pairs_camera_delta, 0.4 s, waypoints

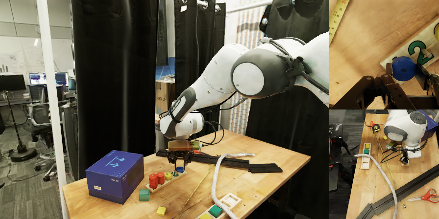R 75 289 902, 2 97 25, -100 2 1, 35. Camera 537, -2 -97 -24

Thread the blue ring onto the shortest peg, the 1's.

position x=+0 y=+2 z=-1 rotation rx=-0.3 ry=+0.4 rz=+0.0 grip=-10
